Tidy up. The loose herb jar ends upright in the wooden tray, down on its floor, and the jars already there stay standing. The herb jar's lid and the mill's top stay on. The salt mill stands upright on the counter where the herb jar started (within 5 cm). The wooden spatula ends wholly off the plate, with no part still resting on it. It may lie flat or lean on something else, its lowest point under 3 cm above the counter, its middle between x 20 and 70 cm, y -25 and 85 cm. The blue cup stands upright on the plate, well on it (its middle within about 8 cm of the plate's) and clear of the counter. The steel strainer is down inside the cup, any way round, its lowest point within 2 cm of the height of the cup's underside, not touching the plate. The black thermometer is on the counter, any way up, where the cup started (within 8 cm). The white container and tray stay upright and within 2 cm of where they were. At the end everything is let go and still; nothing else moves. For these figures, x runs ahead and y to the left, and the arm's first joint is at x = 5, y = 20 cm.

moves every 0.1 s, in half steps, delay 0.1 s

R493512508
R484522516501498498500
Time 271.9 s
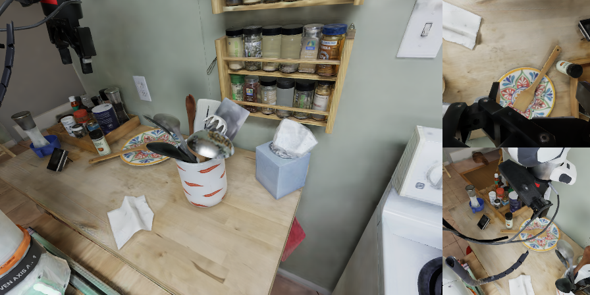C536 R409537387479598498419484556088e370474282

R463554540502496494500
R443582563501494490500
R422608581501494490500
R411622588501496490500
R409626592501496490500
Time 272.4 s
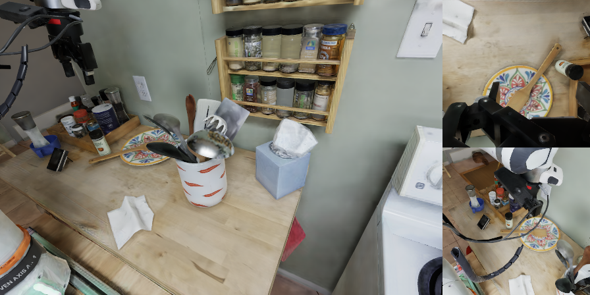C536 R401549396484599497416488553088e371474285

R411628592502496488500
R411626594504496489494
R411626594503496491494
R413626595503496491495
R416626596502496488500
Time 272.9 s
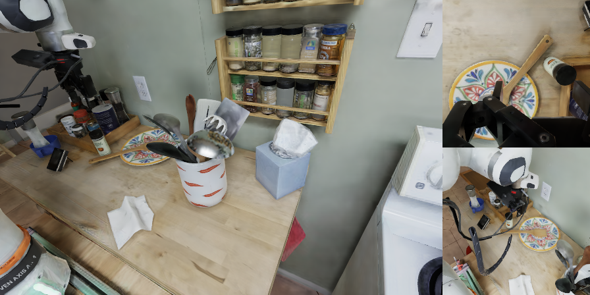C536 R383572412492600498413493549082e373472299

R421622594502496488500
R423616594502496488500
R438588582501496492500
R453564570
R472534550
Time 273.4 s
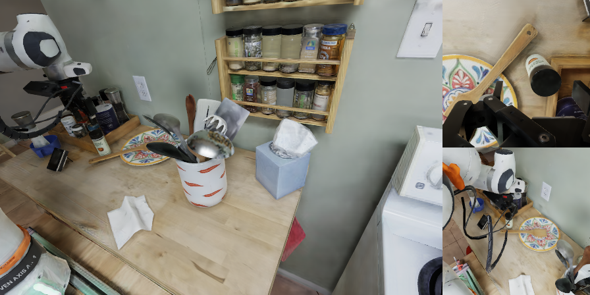C536 R369594425499600499411500545081e378472319

R488512536
R495500526
R498494518
R497494514
R498494512
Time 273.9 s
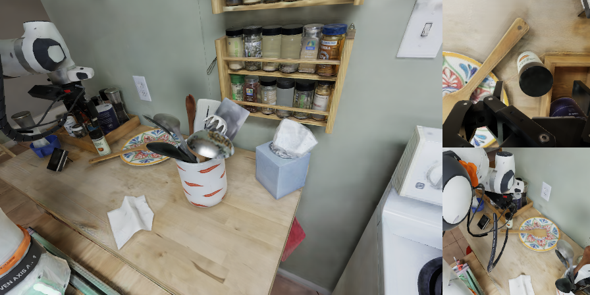C536 R367598429499600499411500545081e380474326

R499496510
R497498508
R499502504
hold
hold
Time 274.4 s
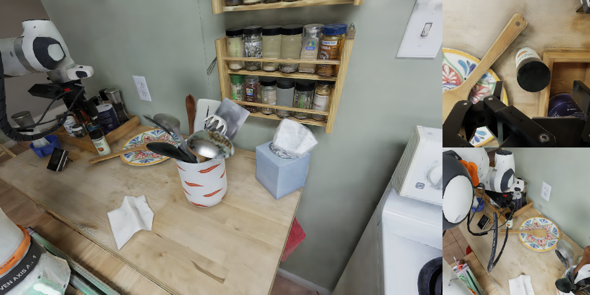C536 R367597430500600500411500545081e380474326

hold
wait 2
R499514502
R501528504
R500562506
R499590508
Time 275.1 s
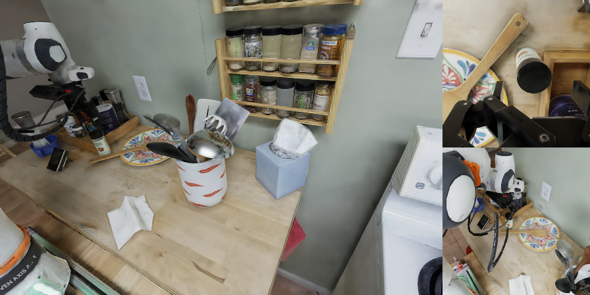C536 R367599431500600499411500545081e380475328

R499594504
R500586500
R501564496
R505544498
R506524496
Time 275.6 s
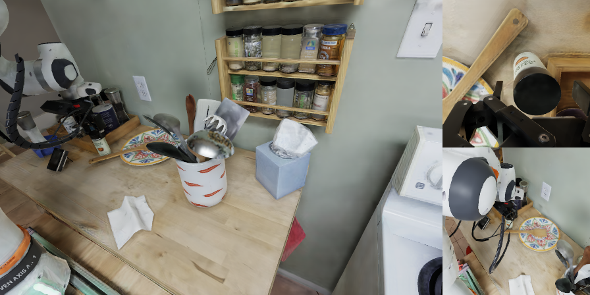C536 R366613432499600499411500545081e384478338

R506510496
R506502496
R506500496
R506500496503500499460
R506502494503500499460
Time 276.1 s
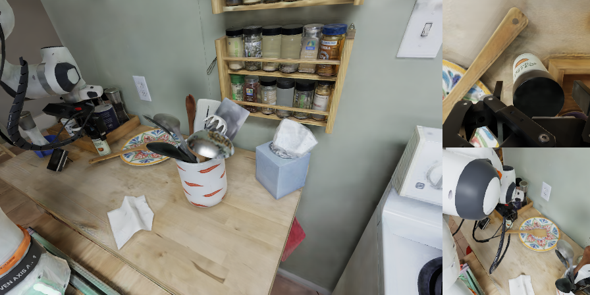C536 R366615432499600499411500545080e384479340

R506502494503500499460
R505502491501500498460
R503498492501500498460
R502496494501500498460
R502480494501500498460
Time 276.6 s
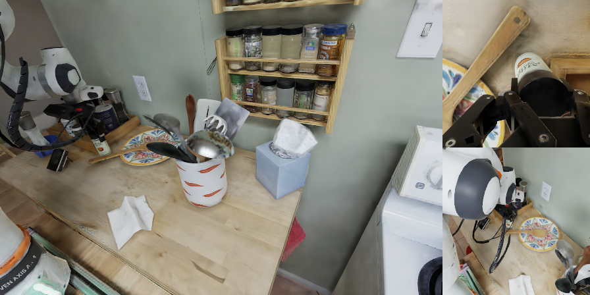C536 R367616432499600500411500545049e384479339

R502464494500500500460
R501426496500500500460
R501392496
R498388493
R494396492
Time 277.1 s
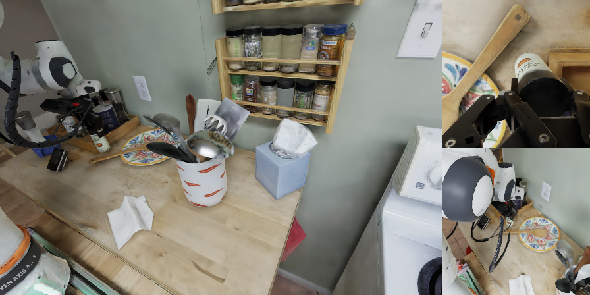C536 R368608432501600502411500546049e382477335

R492430493495496502490
R489460494494496504490
R489480496494496504490
R489490496492496506490
R489492496492496506490
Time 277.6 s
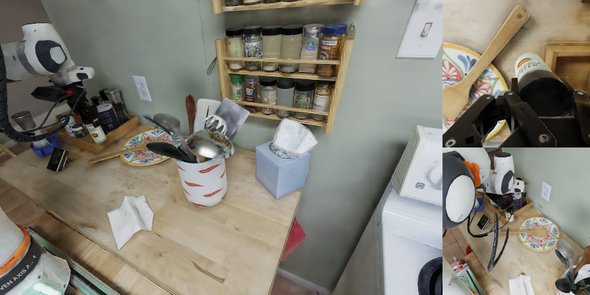C536 R368599432502600503411501547049e380474327

R488492498494496506490
R489490502494498504490
R494492504
R498494506
R501500504
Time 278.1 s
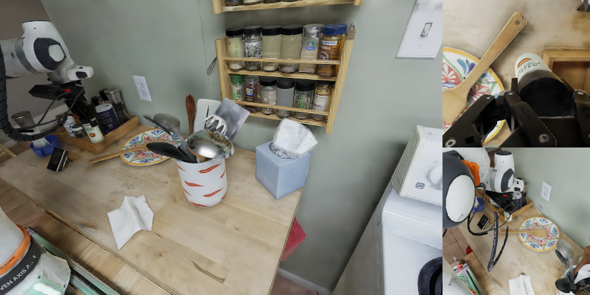C536 R367597431500600500411500545049e380474327

R501504503
R501506503
R499506502
R499504502
hold
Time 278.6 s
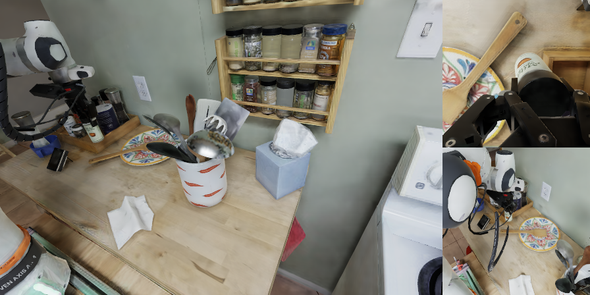C536 R367598431500600499411500545049e380475328

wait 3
R491498514503508499490
R480496527503518499490
R451492557503542499490
R427490583501562498490
R421498589499564497490
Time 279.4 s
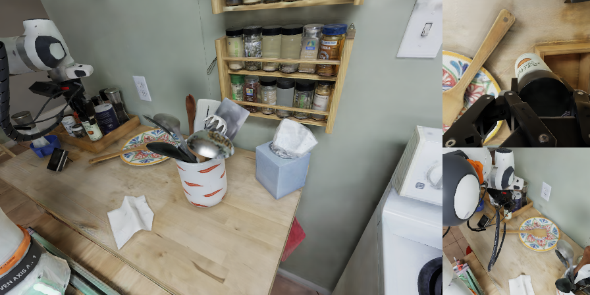C536 R363596436499600501417499555049e381476331

R426508587496562499490
R452538566496554499490
R476564547497550497490
R493580527498534495490
R500584517499520496490
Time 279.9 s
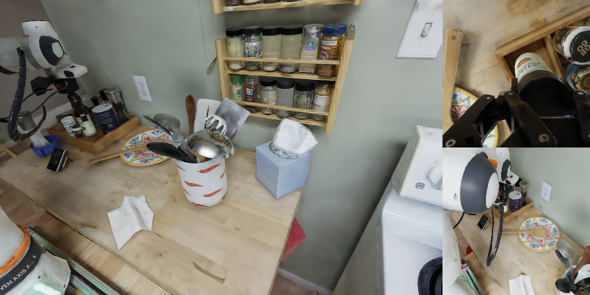C536 R352599447498600499440500580049e381481343

R500572517503510497490
R501558515504506495490
R500544513506504496490
R498534512506504496490
R498522512506504496490
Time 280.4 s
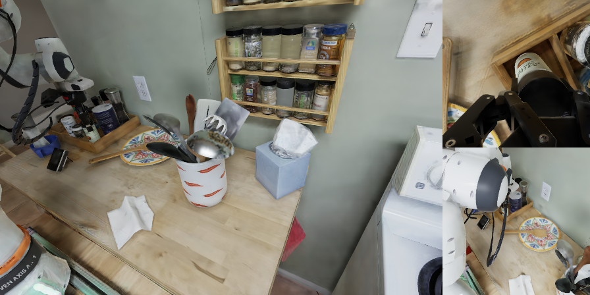C536 R352611448498600497445501584049e382486350

R501514511506502496490
R501508511506502496490
R501504511506502496490
R501504509506502496490
R501506509506502496490
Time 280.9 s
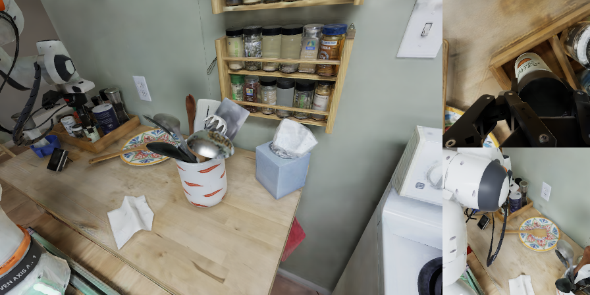C536 R352613448498600497446501584049e382486351

R500506506506502496490
R499504502
hold
R501502496
R503500497
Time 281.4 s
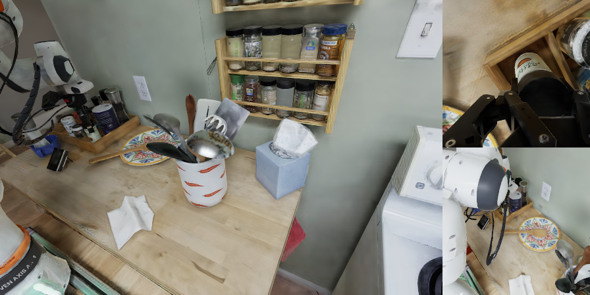C536 R351613449500600500446500584049e381487352

R504500495
R502500494
R501500496
R501498496
R501498496
R501498496
R501498496500500500523
R501498496500500500523
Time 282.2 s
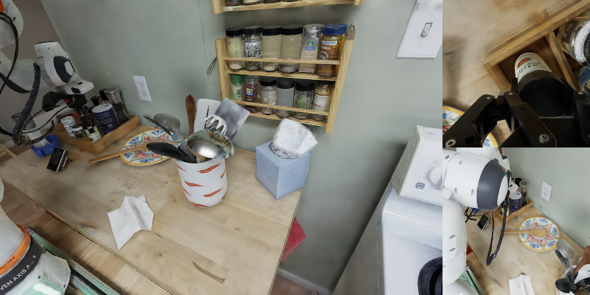C536 R352614449500600500447500585049e381487351

R501484496500500500523
R501470498500500500516
R501440496497500501507
R503416491
R522418467495504502500
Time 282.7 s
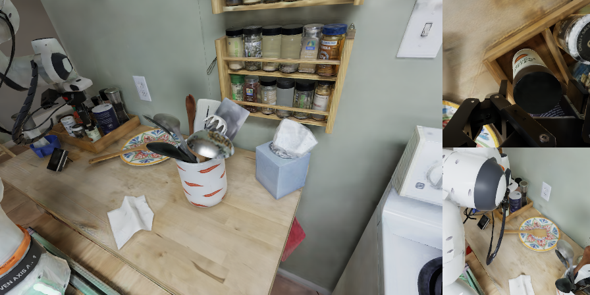C536 R352609450501600502447499585072e381485349

R539426448495506502500
R569458416493510502492
R593486388492512504492
R600526376492514504490
R602552376495514502500
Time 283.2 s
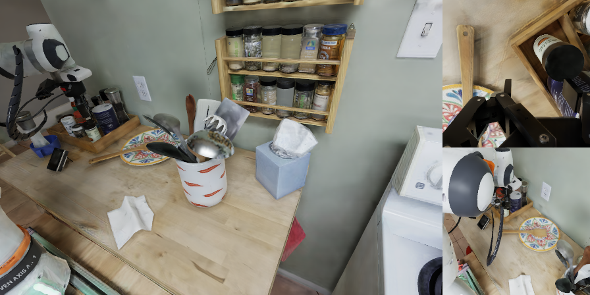C536 R363600441501600501453500588063e381478338

R586576392499514504492
R572586406499512504500
R549572432501508504500
R532554456501506504500
R513528479
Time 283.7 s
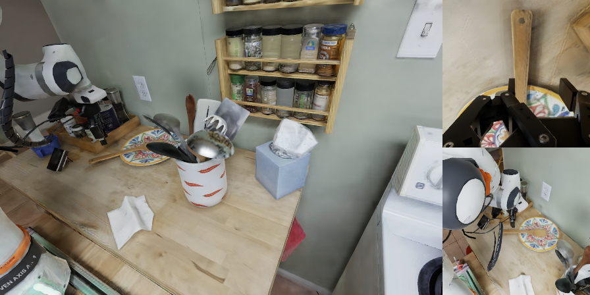C536 R379614423502600499462501592055e383476331

R504510493
hold
R499498504
R499498504
R499498504
R497498503
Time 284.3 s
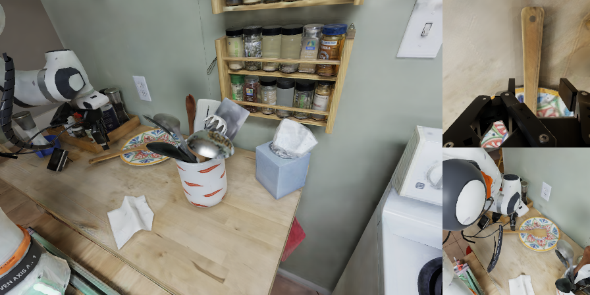C536 R380616421501600500463501593055e383476331

R499498504
R499498504
R499498504
R497500503
R497500503
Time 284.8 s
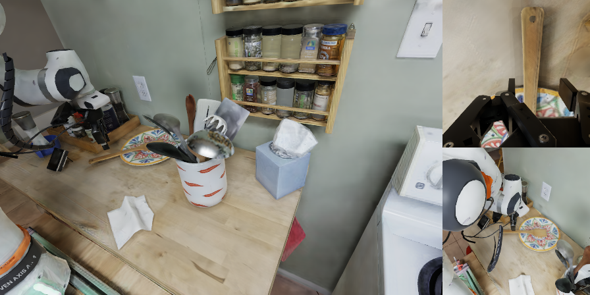C536 R380616421500600500462500593055e383476331

R497500503
R497512501
R500524500500498500500
R501552498
R501580496500496500500
R504586495
R506580494
R506564496
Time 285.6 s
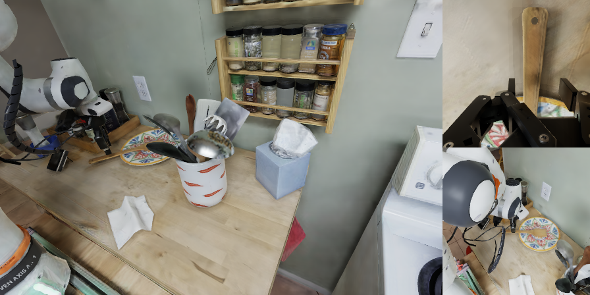C536 R380624421499600501460499592055e385478336

R504548499
R504532501
R502522501
R502516501
R501512503
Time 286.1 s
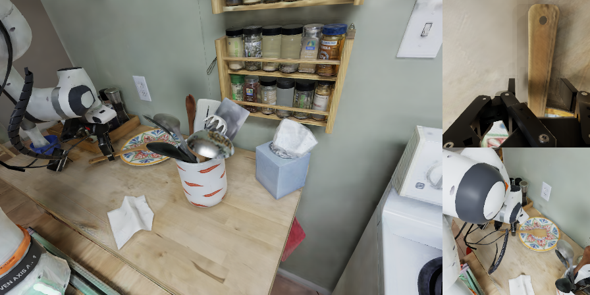C536 R380629420498600500460499592055e387480341

R502514501499502497460
R502514501499502497460
R501514503499502497460
R501510504499502497460
R499506504500500500467
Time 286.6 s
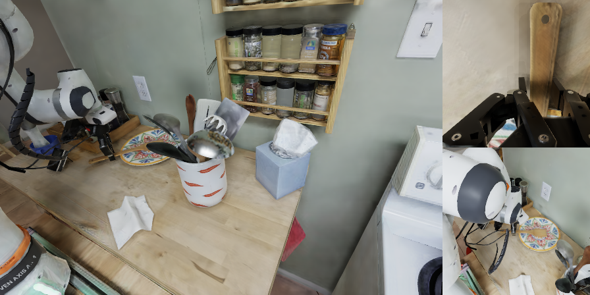C536 R380631420500600500461500592028e387480341

R499502504500500500476
R499482502500500500477
R499462502500500500478
R499442502500500500478
R499426496
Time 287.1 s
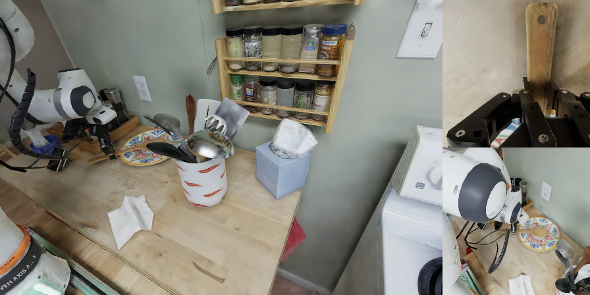C536 R381630422500600501461499592022e387480341

R498434489
R497450484
R496468480496498501490
R497480478493498502490
R495486477493498502490
